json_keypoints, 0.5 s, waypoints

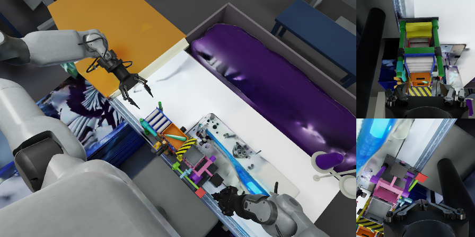R 248 -98 203, -16 43 -89, -84 -53 -11, 0. L 309 342 218, 3 -81 -58, 100 2 3, 73. Camera 137 -34 1086, 24 25 -94, 73 -69 0
{"right": {"points": [267.1, -148.8, 309.8, 256.7, -92.2, 204.0, 239.8, -102.9, 201.9]}, "left": {"points": [305.1, 438.8, 288.2, 355.6, 342.7, 219.2, 263.0, 340.4, 216.8]}}

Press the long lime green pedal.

{"right": {"points": [233.8, -119.7, 194.1, 245.4, -54.3, 93.7, 227.2, -61.2, 89.1]}, "left": {"points": [300.4, 475.1, 317.8, 348.6, 380.5, 245.4, 256.8, 378.7, 244.9]}}
